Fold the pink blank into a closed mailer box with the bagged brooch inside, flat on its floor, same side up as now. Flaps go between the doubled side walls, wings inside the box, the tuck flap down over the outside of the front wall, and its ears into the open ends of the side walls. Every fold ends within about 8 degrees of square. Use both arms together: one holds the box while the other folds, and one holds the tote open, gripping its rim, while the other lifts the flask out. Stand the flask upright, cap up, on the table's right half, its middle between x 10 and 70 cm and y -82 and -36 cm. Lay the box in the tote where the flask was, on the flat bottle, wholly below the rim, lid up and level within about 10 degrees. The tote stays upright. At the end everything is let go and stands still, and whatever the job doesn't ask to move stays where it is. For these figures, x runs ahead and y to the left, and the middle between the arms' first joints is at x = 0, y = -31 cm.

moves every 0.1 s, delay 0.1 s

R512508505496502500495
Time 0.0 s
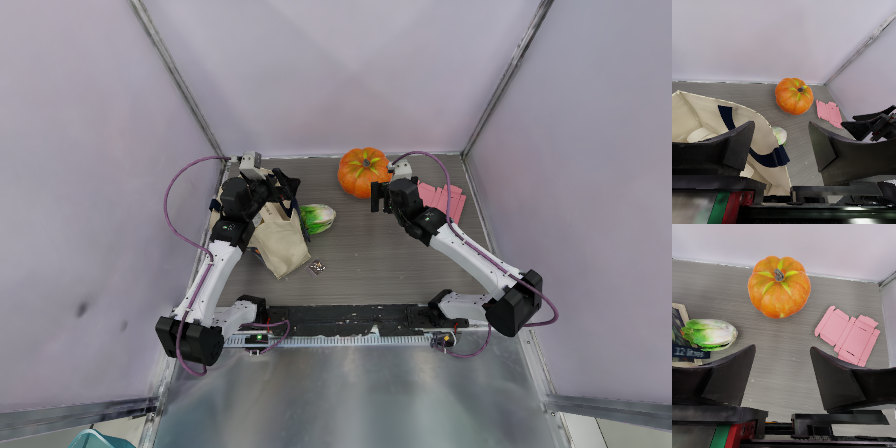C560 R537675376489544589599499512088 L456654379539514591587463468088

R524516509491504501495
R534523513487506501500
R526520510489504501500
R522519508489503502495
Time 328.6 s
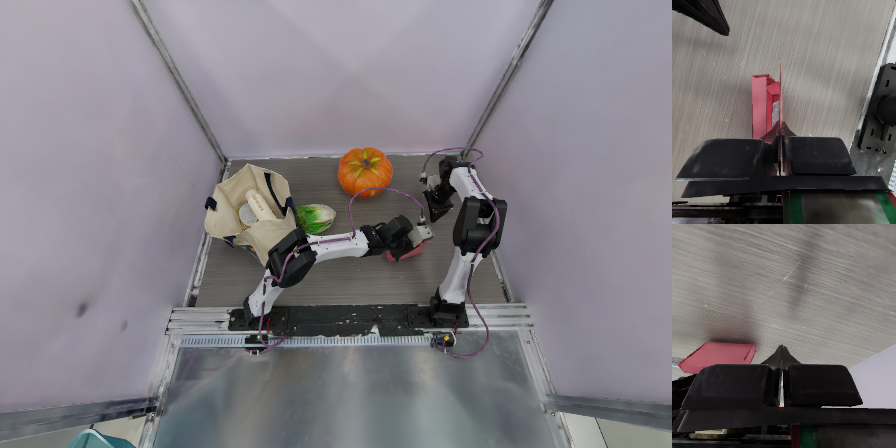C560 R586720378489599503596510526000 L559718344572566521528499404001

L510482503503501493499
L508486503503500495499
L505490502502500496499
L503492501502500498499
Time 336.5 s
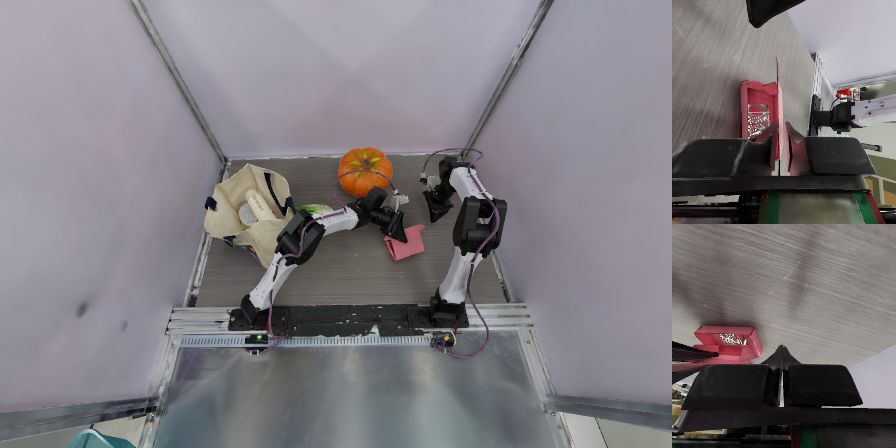C560 R586720378489599503596510526000 L559719357589539478519423439013

hold
L500501500500500500508
L500501500500500500508
L500500500500500500506
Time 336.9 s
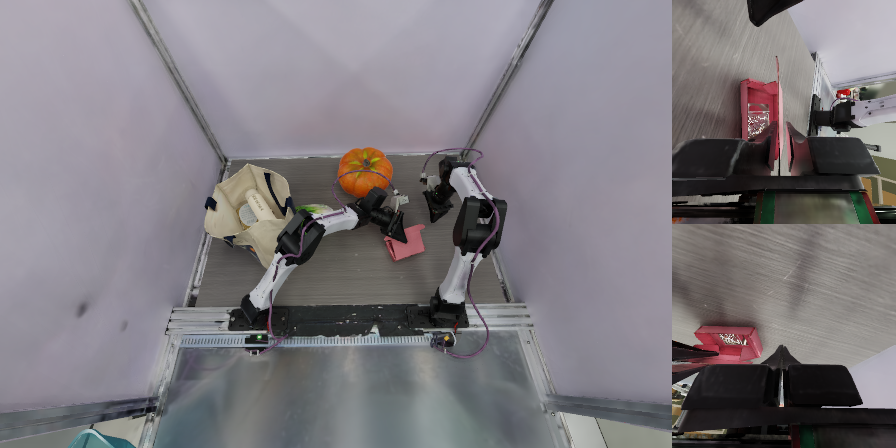C560 R586720378489599503596510526000 L559719356589539478519423439018

hold
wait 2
L498495507
L496488514
L495482521
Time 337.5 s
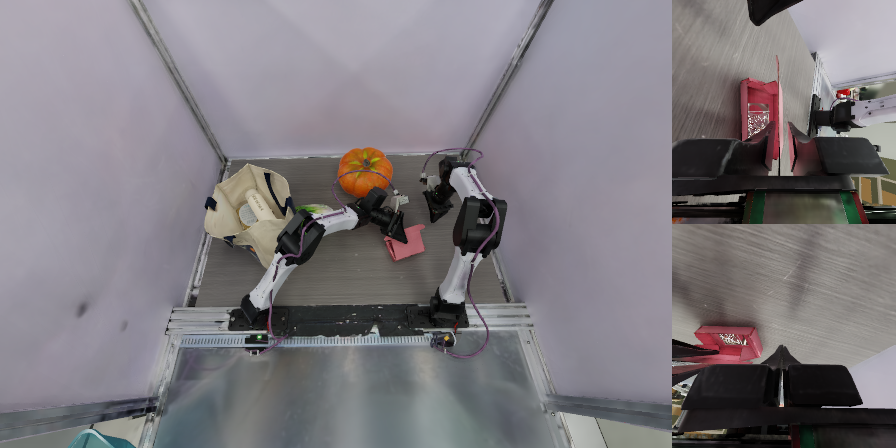C560 R586720378489599503596510526000 L559719357589540478519423440021

L492479526
L490482526
L489486524
L489488521
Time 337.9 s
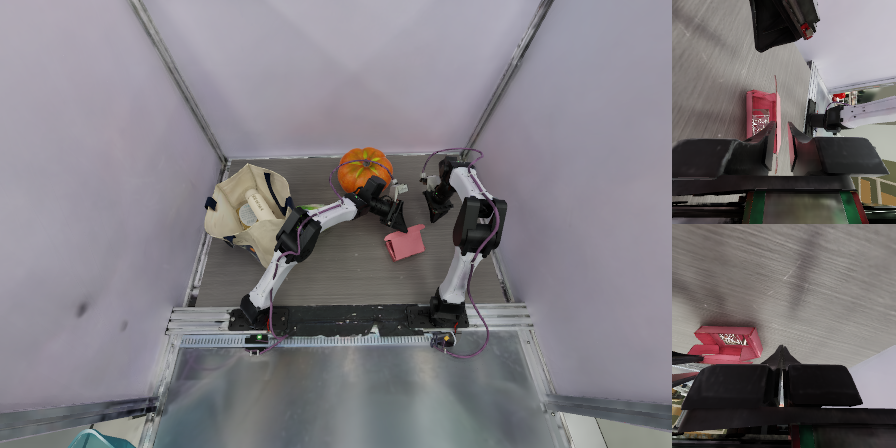C560 R586720378489599503596510526000 L558711364590538480519423440021

L489488520
L490493513
L492498506
L494503500
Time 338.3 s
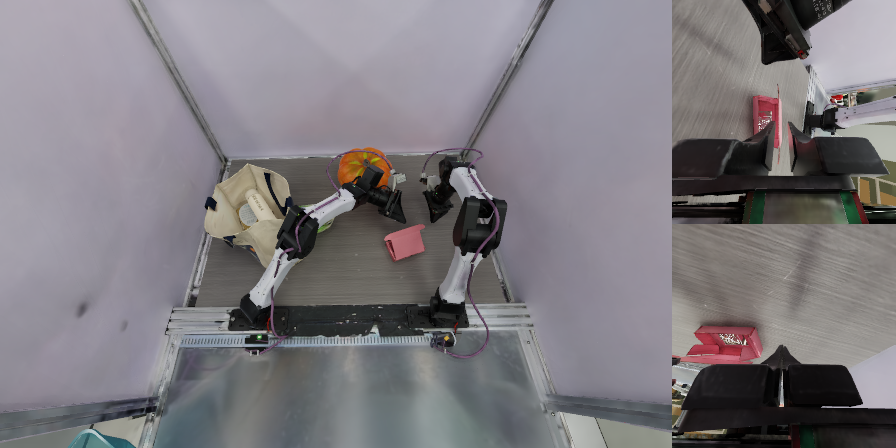C560 R586720378489599503596510526000 L556707371590538480520422440021

L497504499
L498502500
L498502501
hold
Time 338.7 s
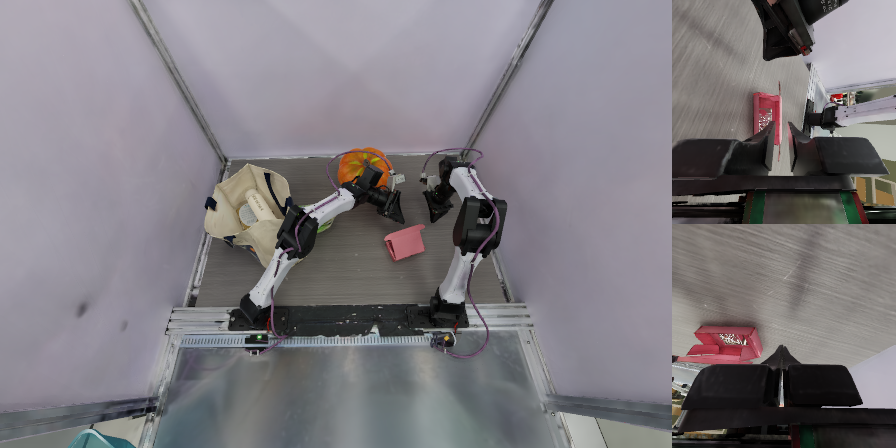C560 R586720378489599503596510526000 L555707370589540478520422441021

L499499502
L499499502
L500499502
L499499502
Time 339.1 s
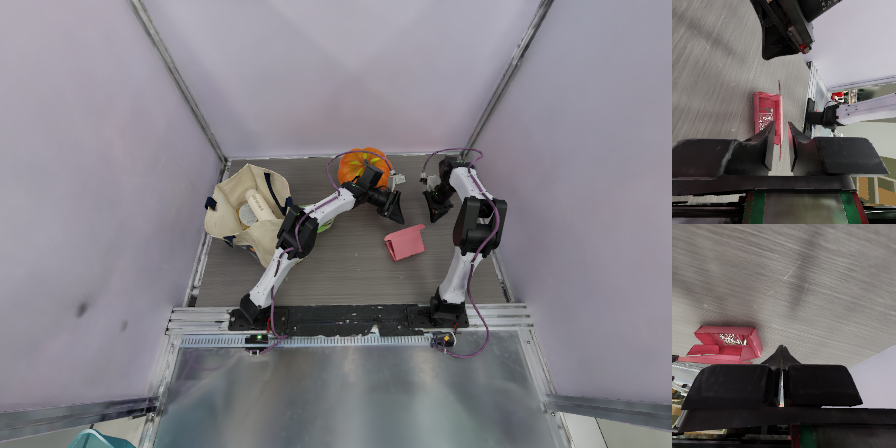C560 R586720378489599503596510526000 L555708370589539478519423440021

hold
hold
hold
hold
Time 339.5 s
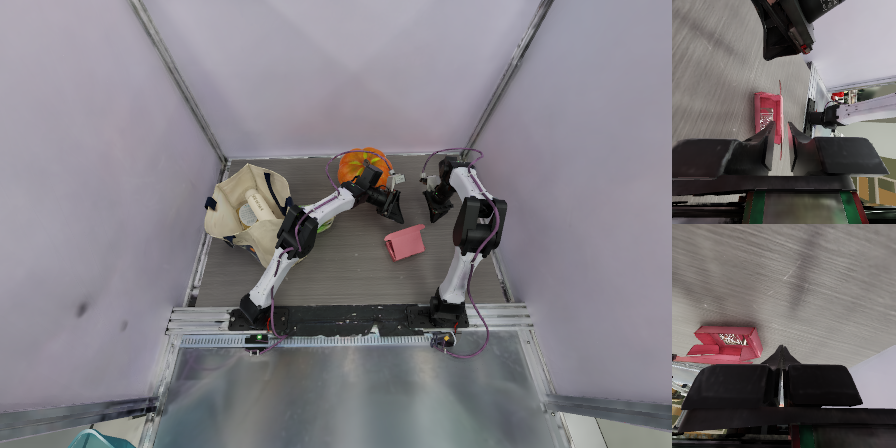C560 R586720378489599503596510526000 L555708371589539478519423440021

hold
L503496496505494503494
L504492493509488507494
L506488489513483510489
L508475488517480510493
L512463488521479509493
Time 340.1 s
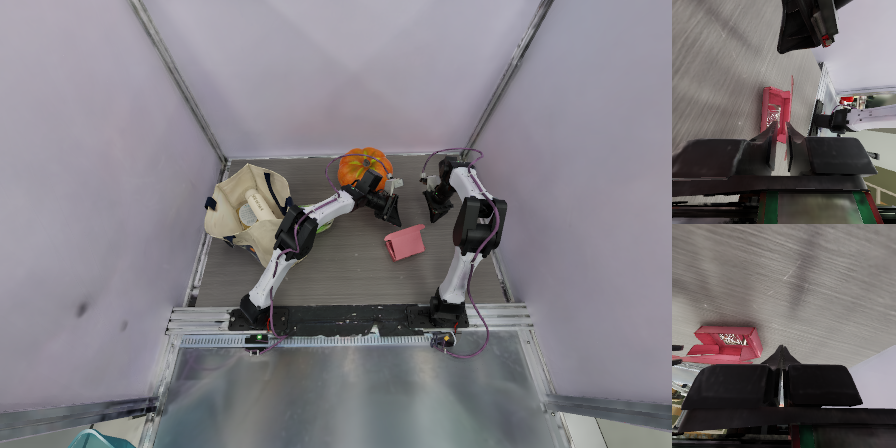C560 R586720378489599503596510526000 L554712369586548487531427439012

L511463492522477509500
L506471498520477508492
L502479501517477508495
L499489502513480507500
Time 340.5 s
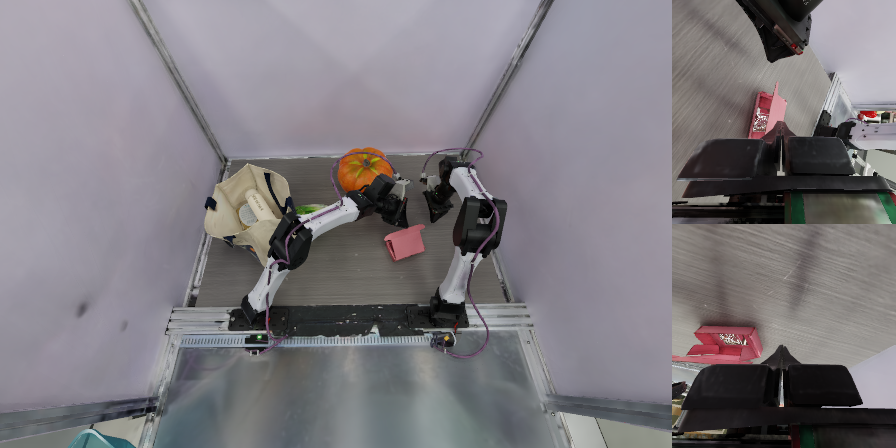C560 R586720378489599503596510526000 L558704364582556508546443432000

L499494501511483506500
L499497497512482507500
L500498494515480508500
L502498491518477509500
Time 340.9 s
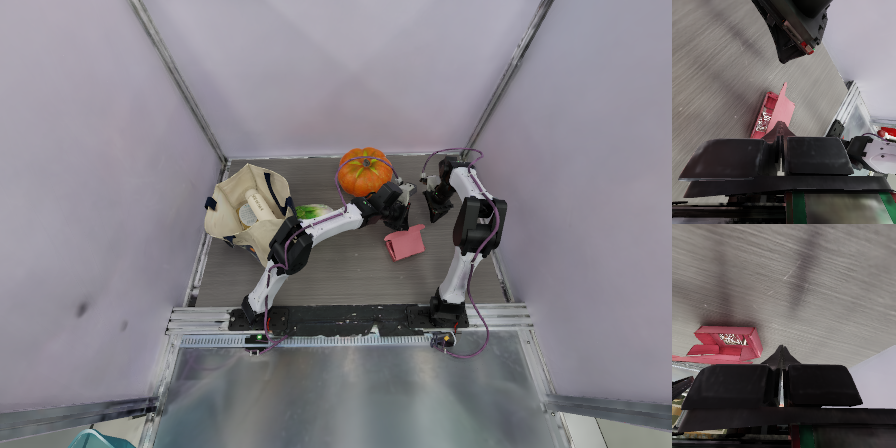C560 R586720378489599503596510526000 L558707363574563523559454434000

L503496490520476508500
L502495493522475508500
L499496497522474508500
L498498500522472508500
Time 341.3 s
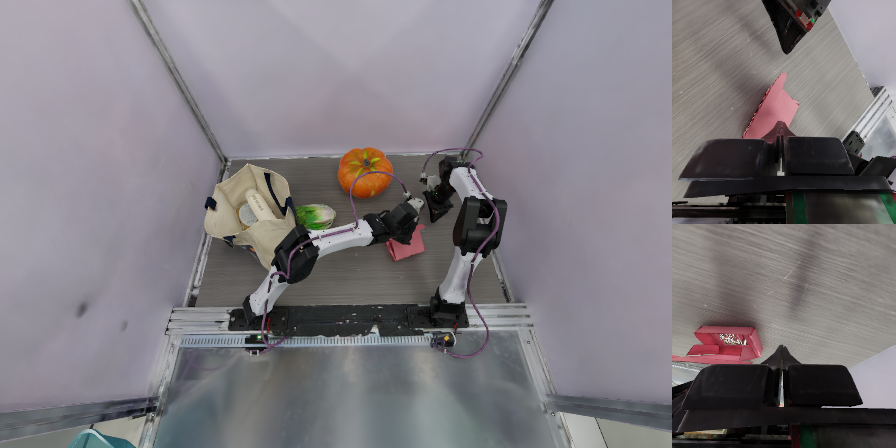C560 R586720378489599503596510526000 L561712356562566543572473437000

L497504500522472509500
L498509500521472510500
L496514498520472512500
L491512501516477509500
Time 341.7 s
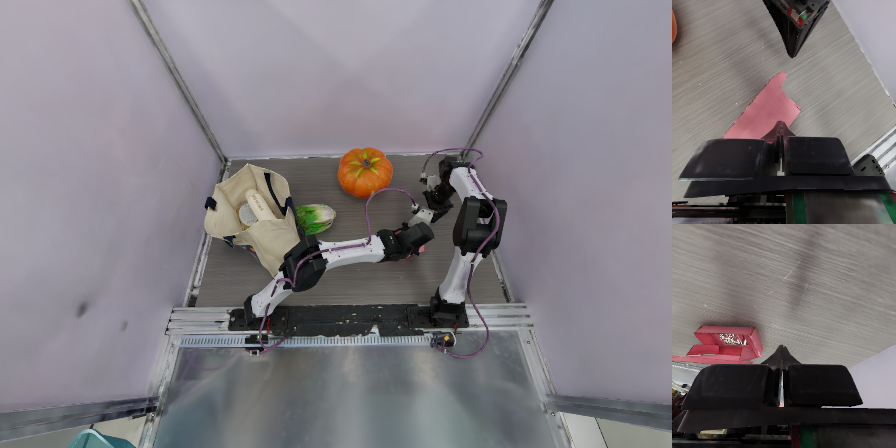C560 R586720378489599503596510526000 L564713353547561564584490447000

L487507504512483506500
L485507507508487503500
L488509508506490500500
L489516506505491500500
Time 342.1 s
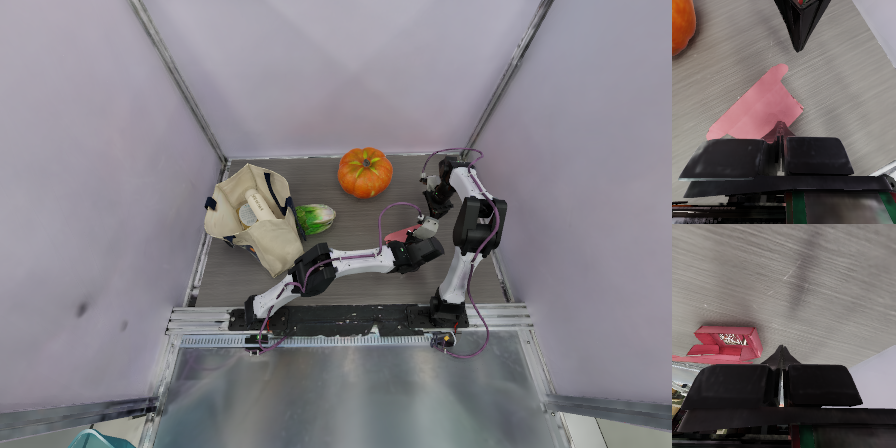C560 R586720378489599503596510526000 L565717351537557573589499455000

L490522505504493500500
L491519505504493501500
L492517507504493500500
L492514509504493500500
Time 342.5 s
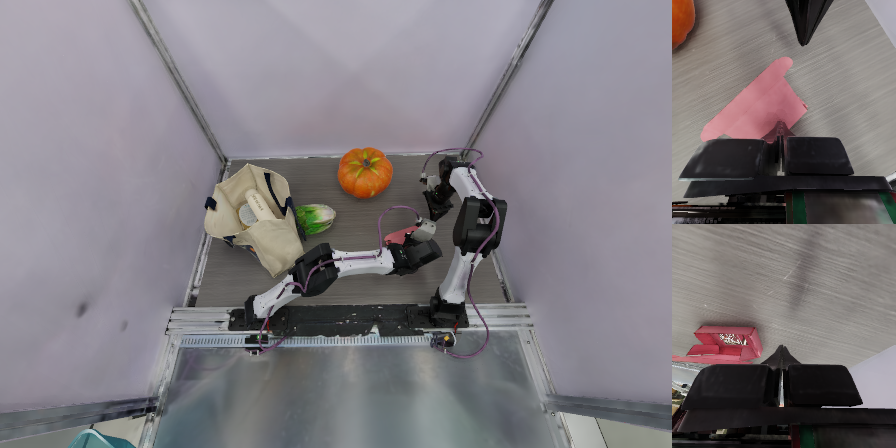C560 R586720378489599503596510526000 L564721351536557574590500456000

L491511509504493499500
L490512509504493500500
L490514509504493500500
L490515509504494500500
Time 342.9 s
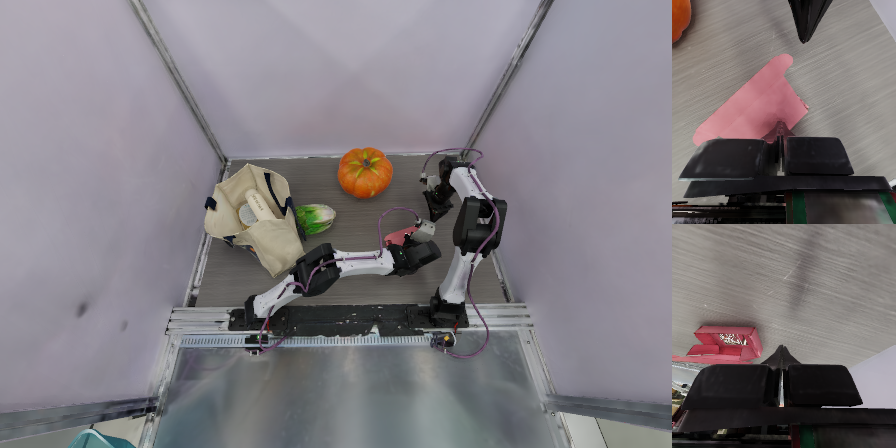C560 R586720378489599503596510526000 L564723351536557574590499456000

L489516508504494501500
L489514508504494501500
L490511507504494501500
L490508507504494501500
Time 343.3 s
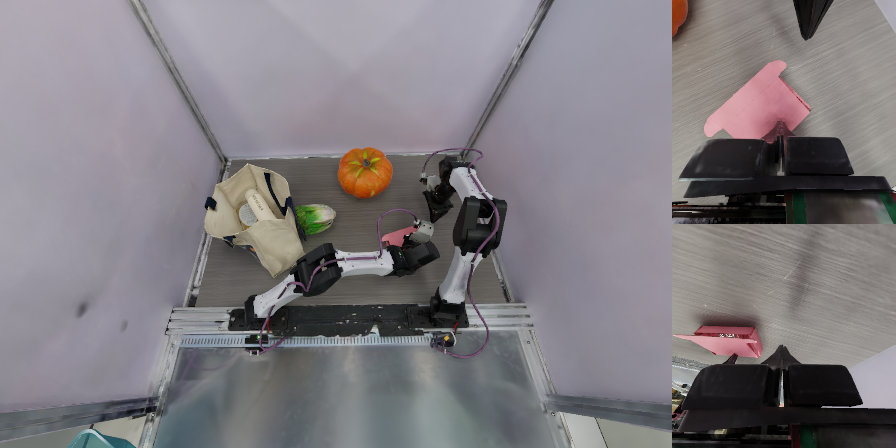C560 R586720378489599503596510526000 L564725352536556574590499457000

L490508506503494501500
L489508506503494502500
L489508506503494502500
L490507506503494502500
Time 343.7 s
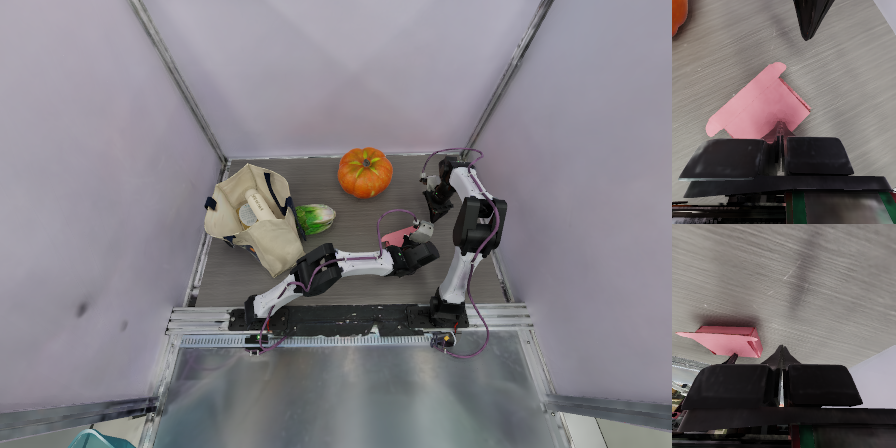C560 R586720378489599503596510526000 L564726352536556575590499457000

L492506505502495501500
L494504503502497501500
L496504501
L497504500
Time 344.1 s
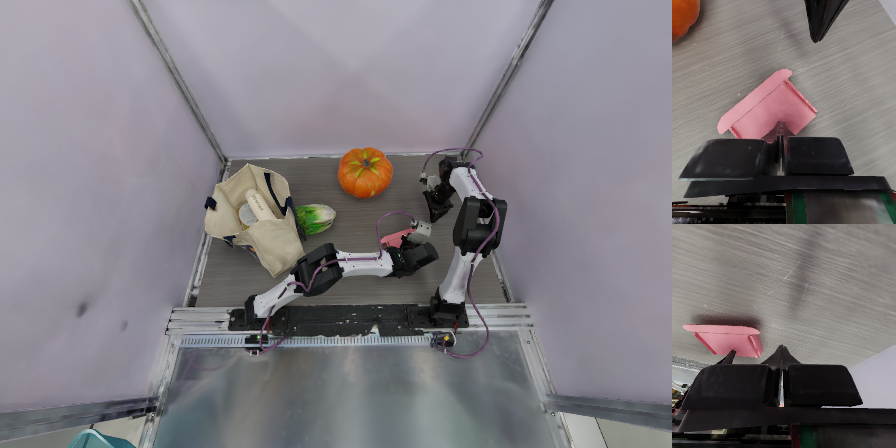C560 R586720378489599503596510526000 L562726354533553578592500461000

L497504499
L497504498
L497503499
L498504498
L498503498
L498503498
L498503498
L498503499
L498503499
L498503499
L498503499
L498503499
L498503498
L498503499
R489500497500499500500 L498502499
R480500494 L499502499
R475500492500498501500 L499502499
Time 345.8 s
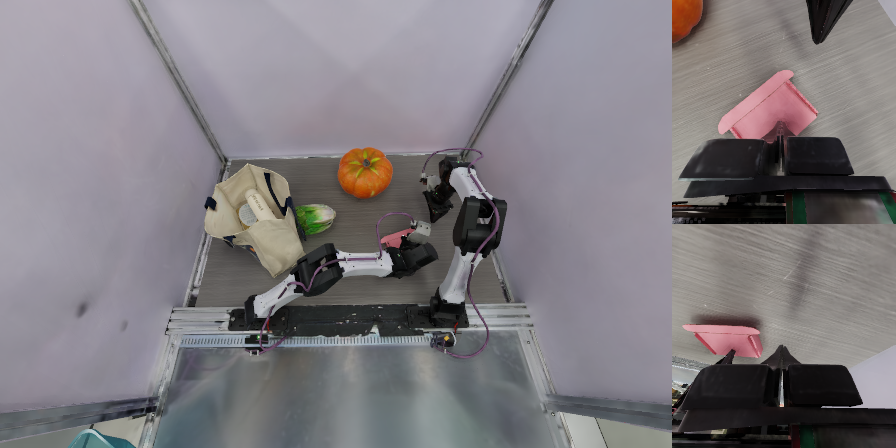C560 R586721378489599503596510526000 L562726354532553578592500462000

R476497494 L499502499
R481494497503499500500 L499502499
R484492498504500500500 L499502499
R485492499505500500500 L499502499
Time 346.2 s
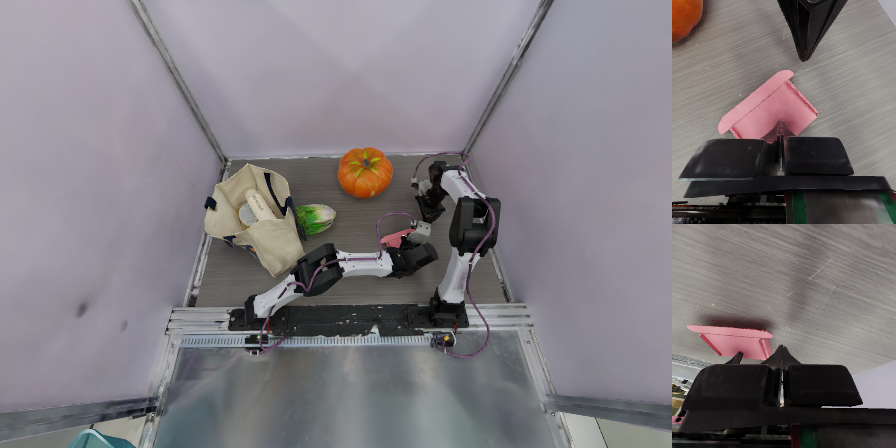C560 R579724375488599499595511528000 L562726354532553578592500462000

R486492499504500500500 L499502499
R488493499504500500500 L499502499
R489493499504501500500 L499502499
R489493499504501500500 L499502499
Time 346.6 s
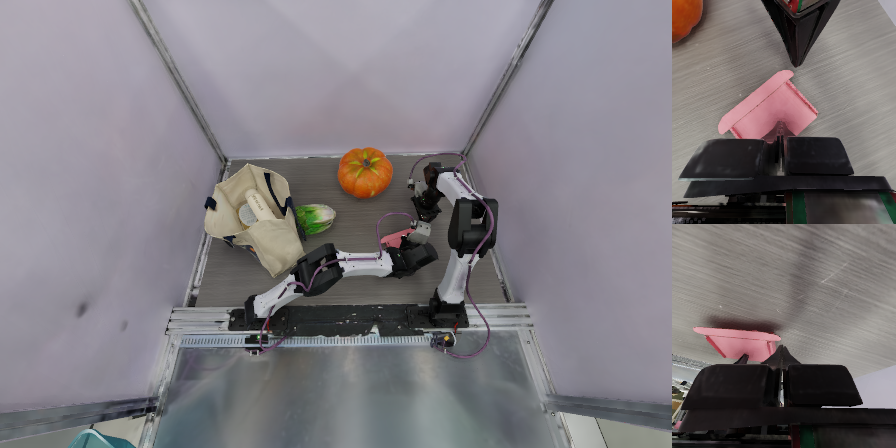C560 R576724375488599500595511529000 L562726354532553578592500462000

R490492500504501500500
R493491501504500500500
R495490501504500500500
R497490501504501500500
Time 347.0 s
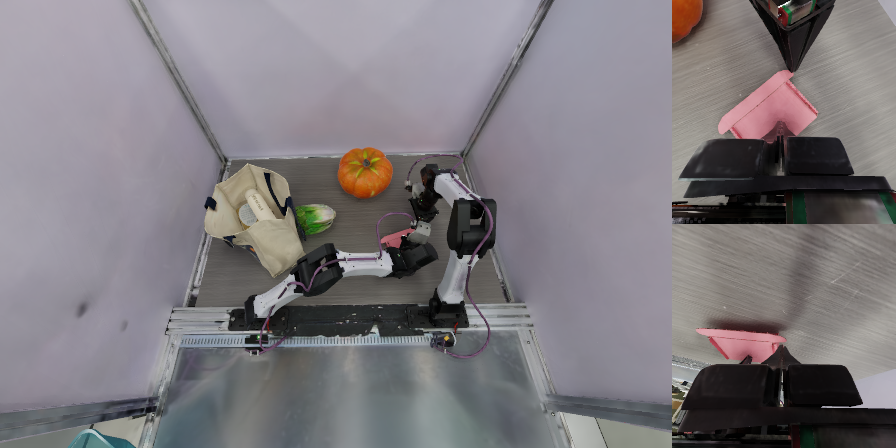C560 R574725374488599499595511529000 L562726354532553578592500462000

R497490501504501500500
R497490501504500500500
R497490501503500500500
R497491501
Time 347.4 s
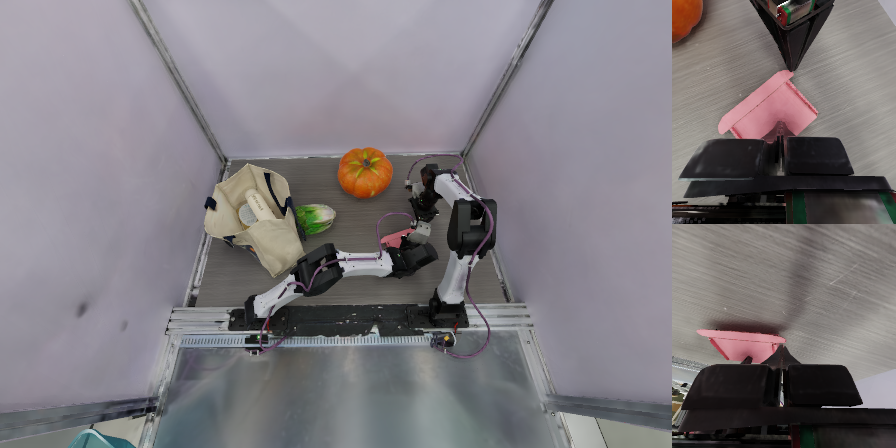C560 R574725374488599501595511529000 L562726354532553578592500462000

R498494501
R499498500
hold
hold
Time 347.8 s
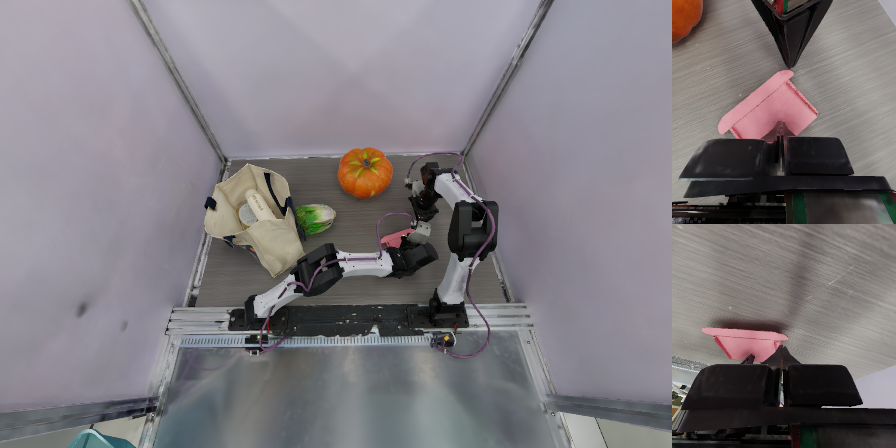C560 R573723374488599503595510529000 L562726354532553578592500462000

R501507500
R503515500
R504517500499500501500
R505518501499500502500
R505517503499500505500
R503519502497500507500
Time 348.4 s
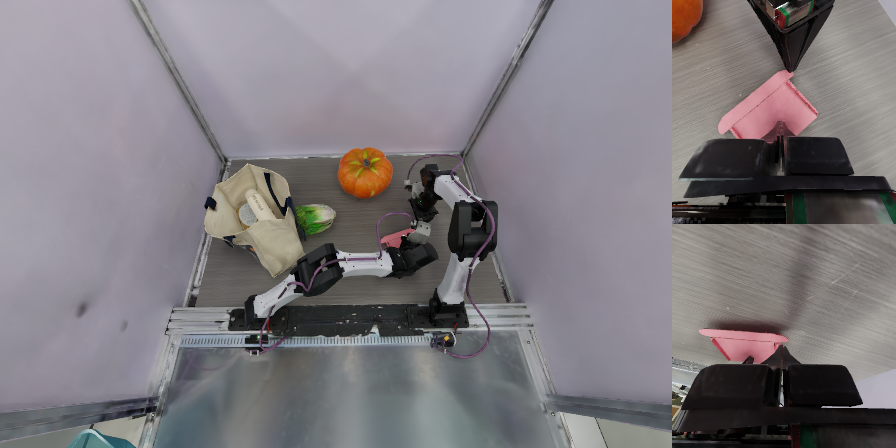C560 R573725374488599503595510529000 L562726354532553578592500462000

R502521499496499510500
R500523498494499511500
R497522497495498511500
R495521497495498511500
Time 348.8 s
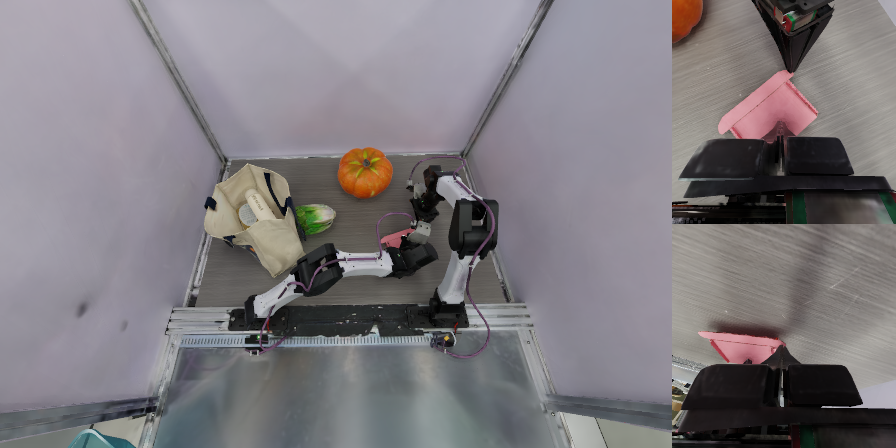C560 R574727374482598502595516528000 L562726354532553578592500462000

R494519497496498510500
R494518497496498509500 L499502500
R495516496496498507500
R495515496497498506500
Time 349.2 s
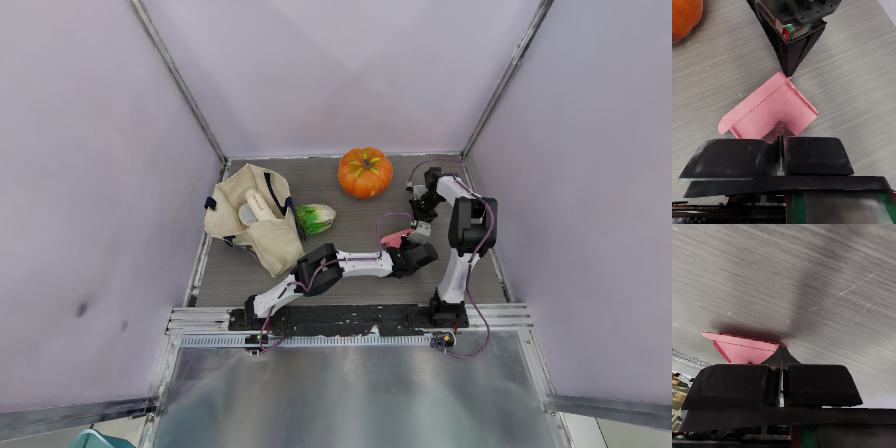C560 R572729374477597500593522528000 L562726354532553578592500462000

R496513496497499505500
R497513496497499504500
R498511497497499504500
R498511497497499504500
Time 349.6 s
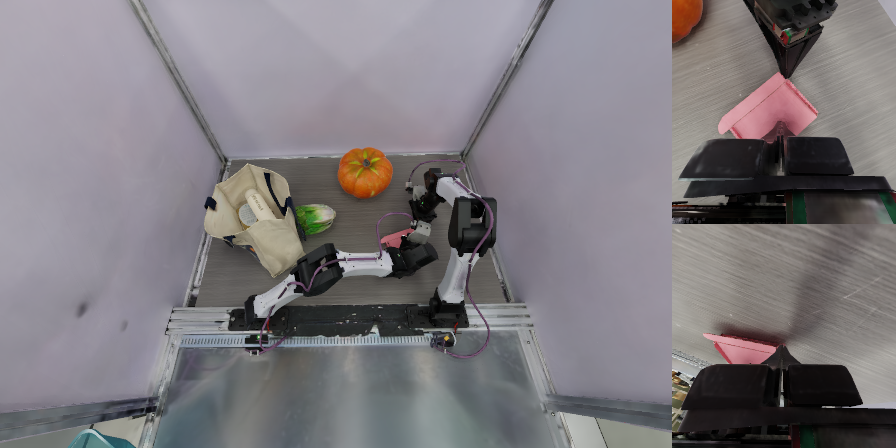C560 R572730374475597501593524528000 L562726354532553578592500462000

R499511497497499504500
R499511497497499503500
R499511497498499503500
R500508497
R501503499
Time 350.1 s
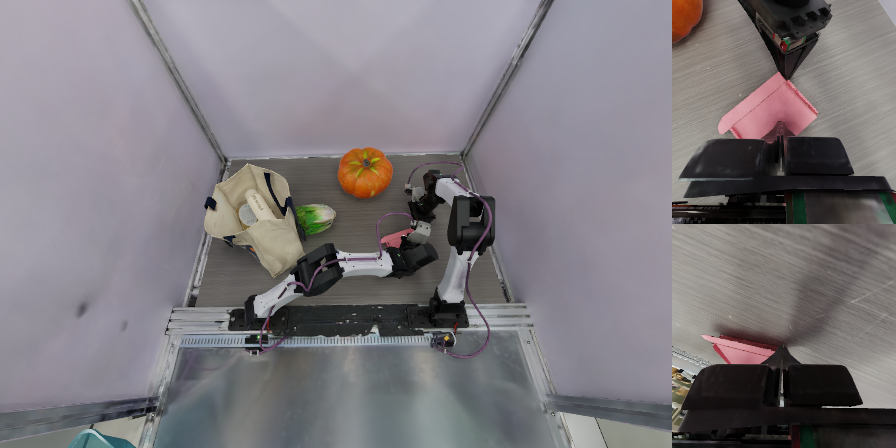C560 R571732374473596498592527528000 L562726354532553578592500462000

hold
hold
hold
hold
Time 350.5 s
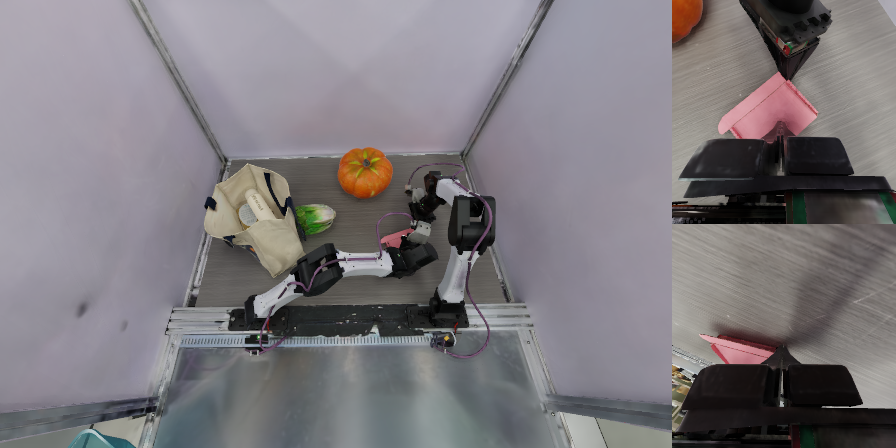C560 R571733373472596498592528528000 L562726354532553578592500462000

R503499502
R506498503
R511488504502500494500
R514479506503500489500
R509469505504500486500
R504460504505500485500
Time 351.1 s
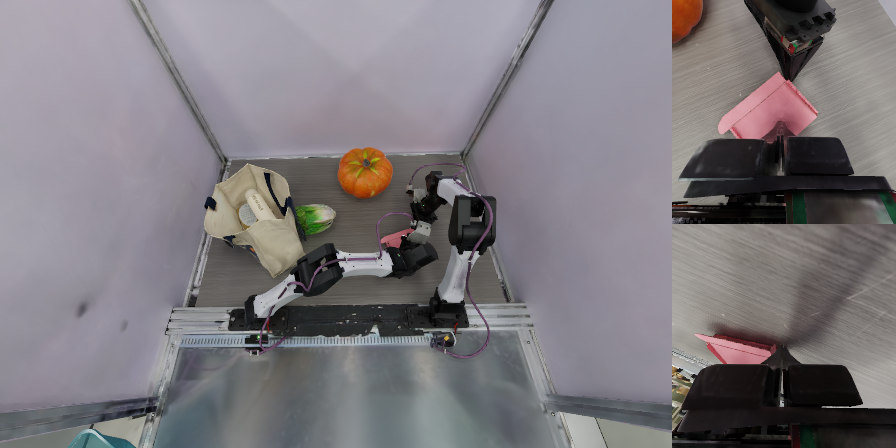C560 R573733374474597498593525528000 L562726354532553578592500462000

R498463502506500486500
R494468500506500486500
R494477500506501487500
R495482499505503487500
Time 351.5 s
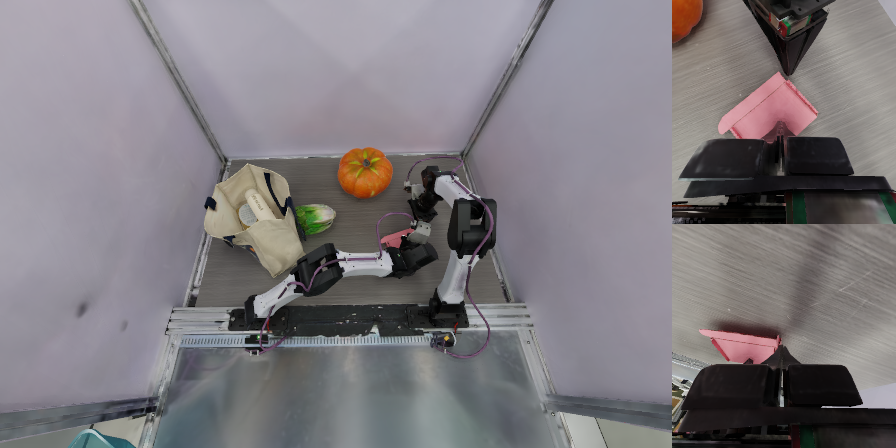C560 R572727374483599501594515532000 L562726354532553578592500462000

R496485498505503488500
R496486497505504488500
R498488497505503490500
R500489499504503492500
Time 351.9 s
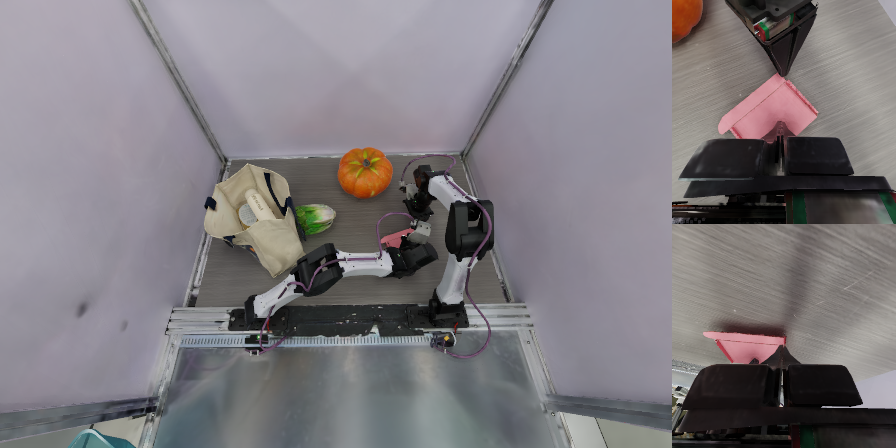C560 R569725373491600502594508532000 L562726354532553578592500462000

R502490500504503494500
R503490500504503494500
R503490500504503495500
R502490500504503495500
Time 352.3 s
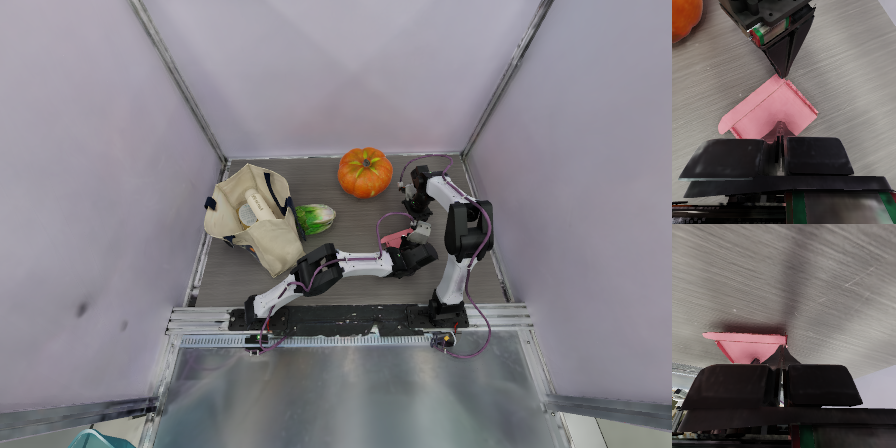C560 R569725373494600503595505531000 L562726354532553578592500462000

R502490501503502496500
R501493501502501498500
R501498500
hold
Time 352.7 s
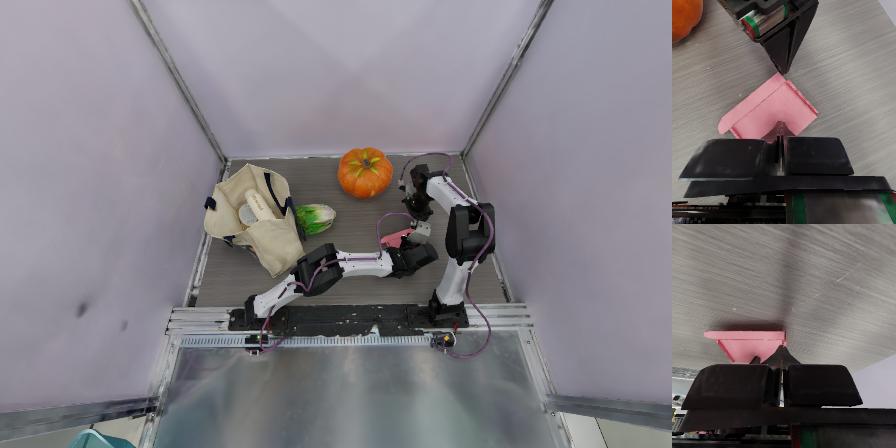C560 R569722373497600506595501530000 L562726354532553578592500462000

hold
hold
R485500496
R471500492
R472501492
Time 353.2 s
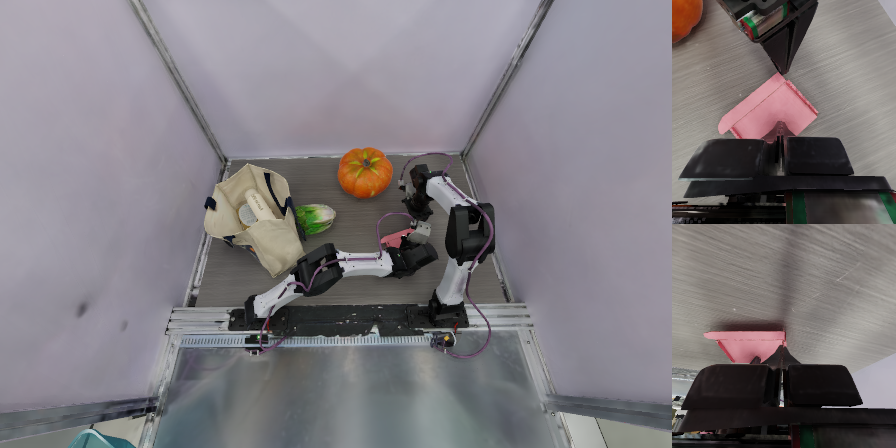C560 R568722373498600506596500530000 L562726354532553578592500462000

R467501488
R467501487
R474501489
R471501490
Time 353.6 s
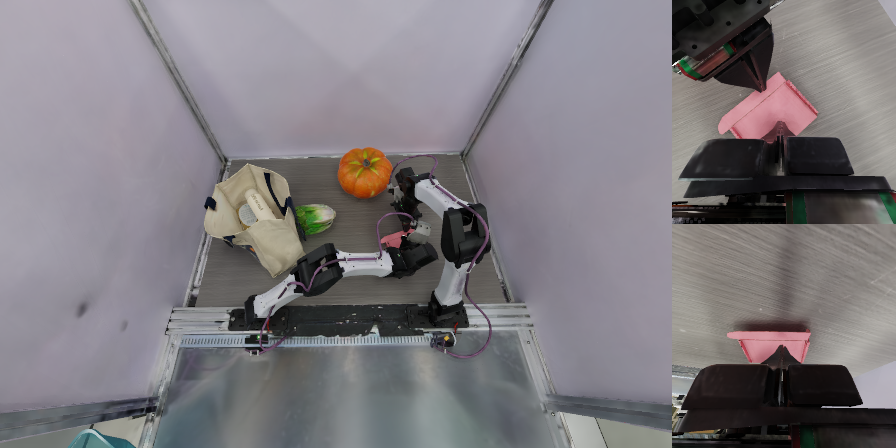C560 R558723369498600505595500532000 L562726354532553578592500462000

R474501491
R475501491501503500500
R481501493
R485501495
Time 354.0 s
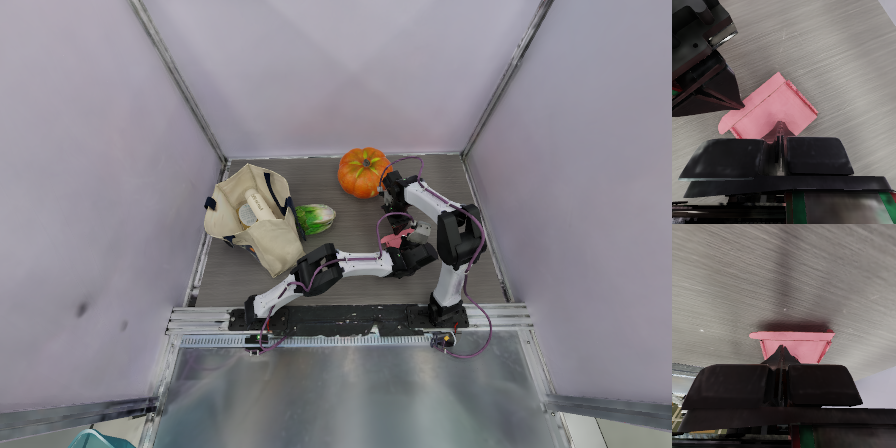C560 R549722366498600505595500532000 L562726354532553578592500462000

R488501496
R488501497
R487501497
R489501497
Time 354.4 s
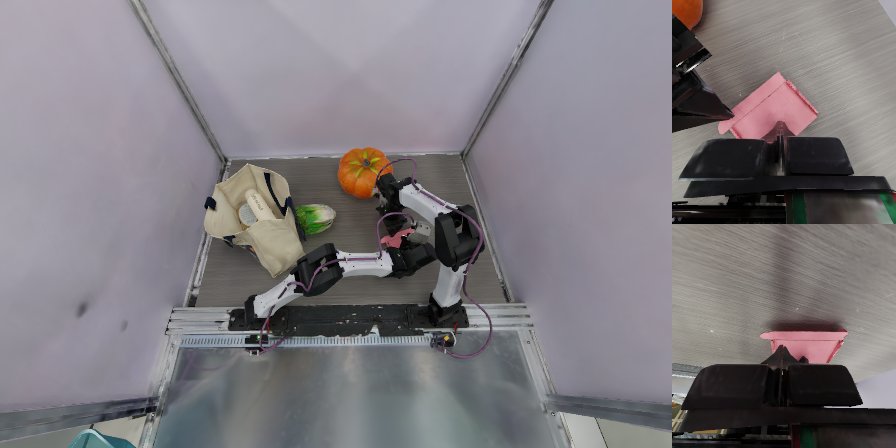C560 R545723364498600505595500531000 L562726354532553578592500462000

R491501498
R491501499
R491501499
R492501500
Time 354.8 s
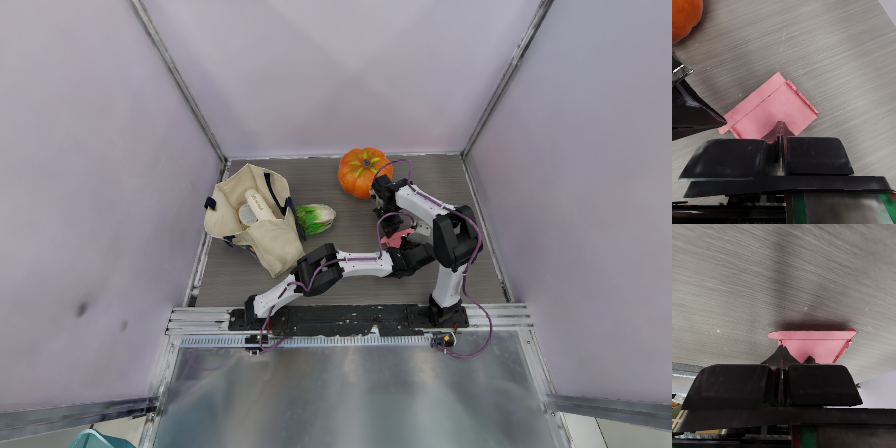C560 R542723363498600505595500530000 L562726354532553578592500462000

R495501501
R497501502
R499501503
R499501503
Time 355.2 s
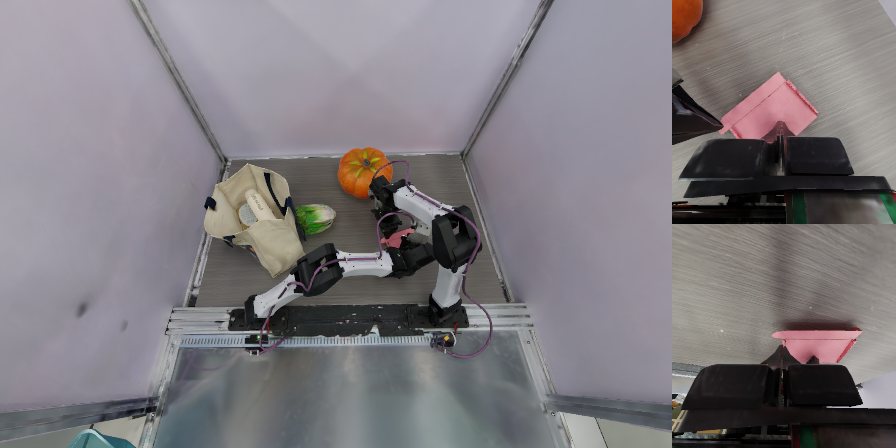C560 R540723362498600505595500530000 L562726354532553578592500462000

R499501503
R499501503
R499501503
R499501502
R499501502
hold
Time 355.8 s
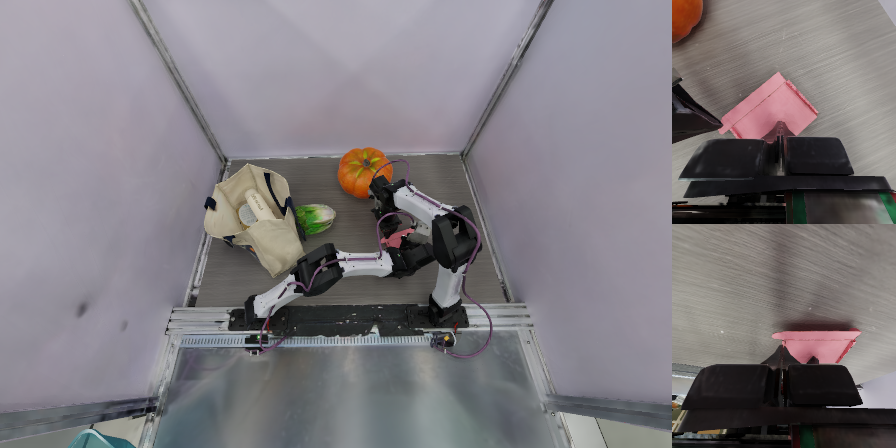C560 R540723363498600506596500530000 L562726354532553578592500462000

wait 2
R493507499501500494500
R487513497503500489500
R487513497503500489500
R491512498503501492500
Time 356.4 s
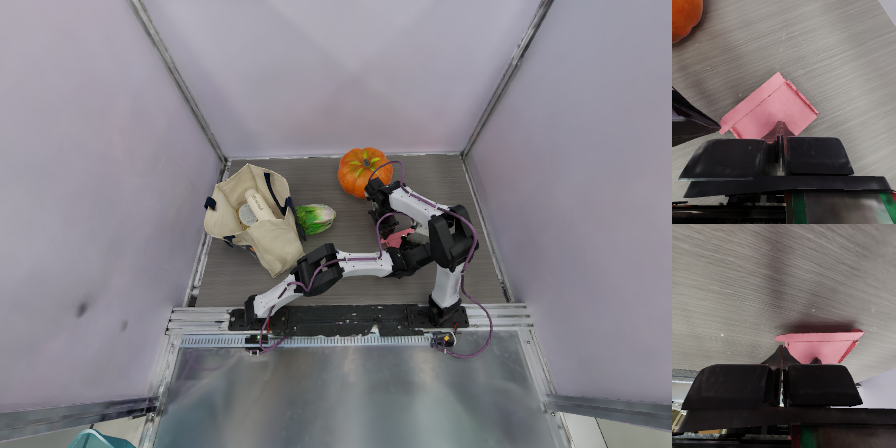C560 R538725362503600507595495531000 L562726354532553578592500462000

R499508502503503494500
R502508504504503493500
R504511503503502492500
R504513502503502490500
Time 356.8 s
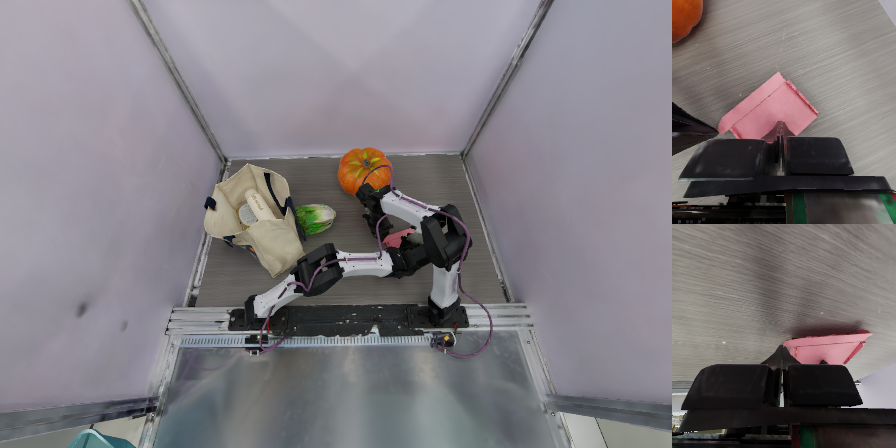C560 R535727362510599510594488531000 L562726354532553578592500462000

R504513501503501490500
R506511501503501490500
R508510502503501490500
R510509502502501492500
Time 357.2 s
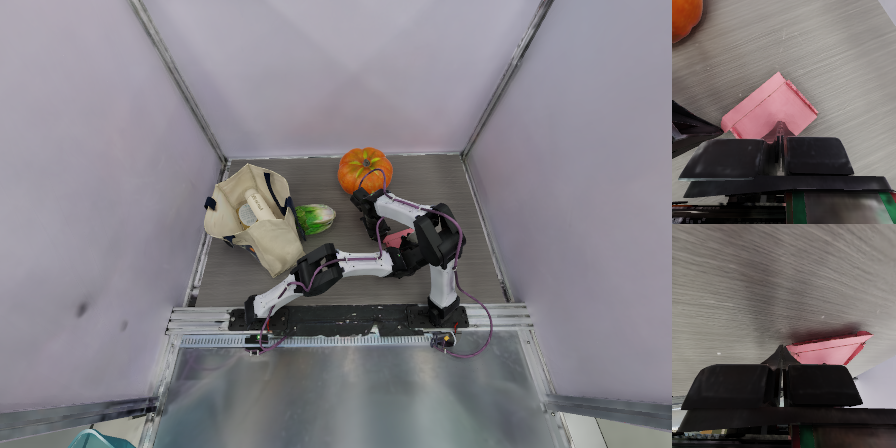C560 R535730362517598513593479530000 L562726354532553578592500462000

R511509502502501493500
R510507501501501495500
R510505500500501496500
R510505498499501496500
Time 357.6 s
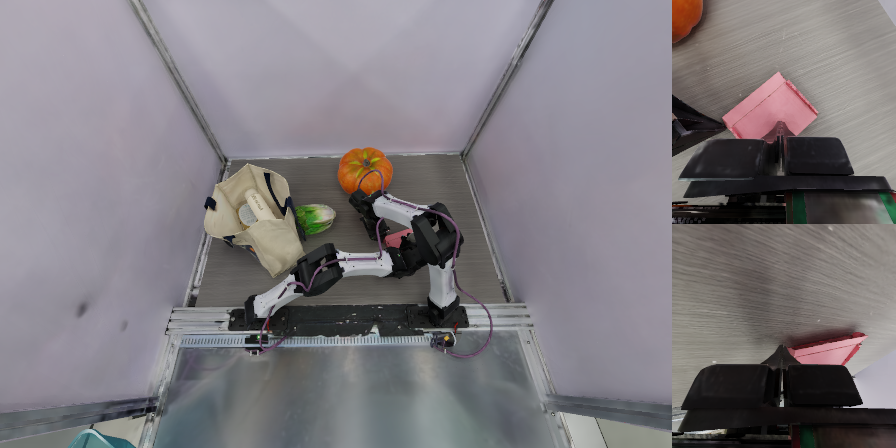C560 R536732363521597516592475529000 L562726354532553578592500462000

R510506497499501496500
R510506497498501496500
R509506496498501497500
R509506496498501497500
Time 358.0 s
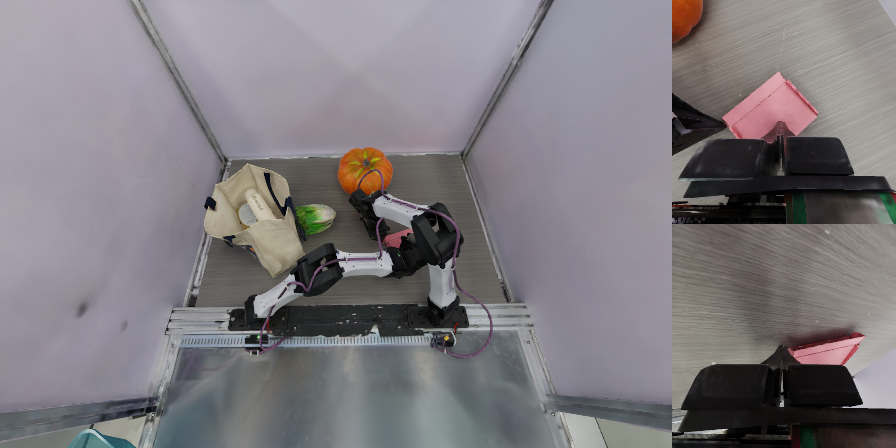C560 R536732364522596516592474529000 L562726354532553578592500462000

R509505496498501497500
R508505495498501497500
R507505495498500497500
R505503496
R503501498
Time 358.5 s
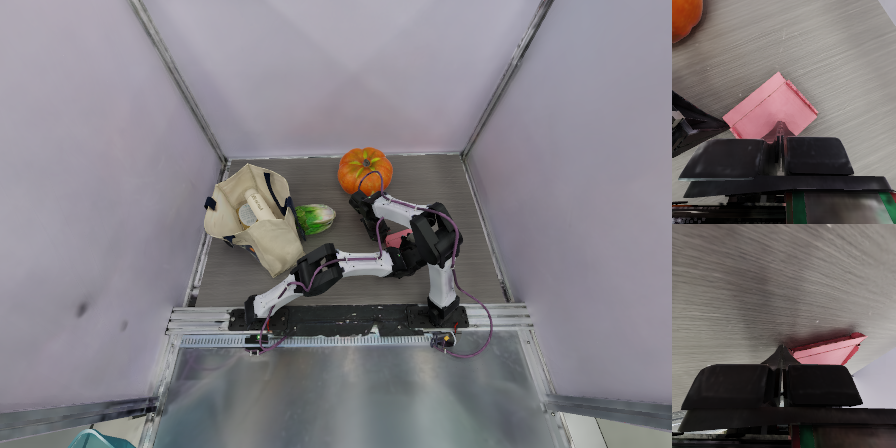C560 R537733363523596515592473529000 L562726354532553578592500462000

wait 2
R498499499
R495498498
R490489496498500505500
R487479496496500511500
R489470497496500513500
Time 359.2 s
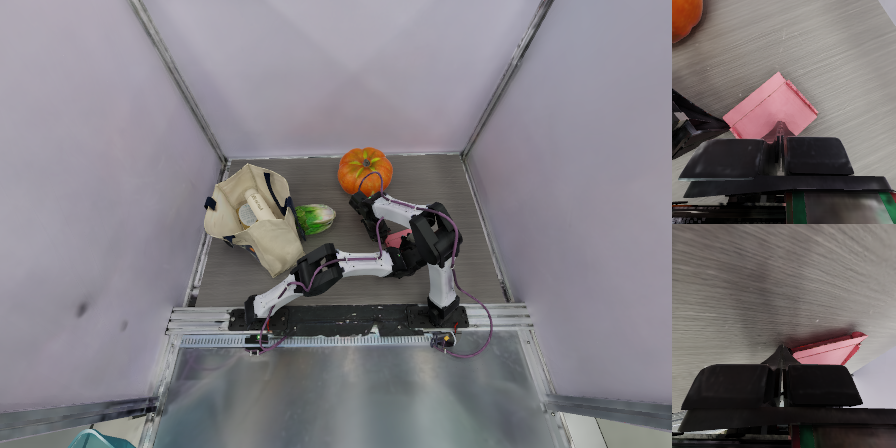C560 R538733362524596514592473529000 L562726354532553578592500462000

R491461500496500516500
R495462505498500517500
R498467507499499516500
R499476505499498515500
